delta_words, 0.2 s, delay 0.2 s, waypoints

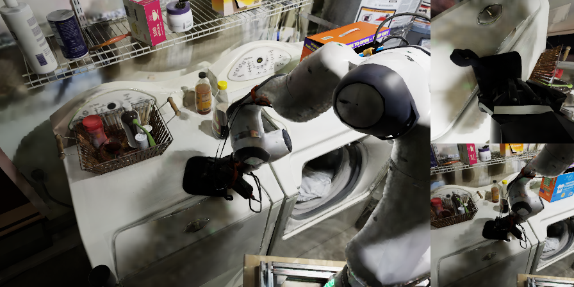R -45 836 616, -72 68 14, -67 -73 13, 0. Camera 850, -1 73 68, 100 1 0

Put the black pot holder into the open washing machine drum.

R right 5 down 6 near 21 ccw 1
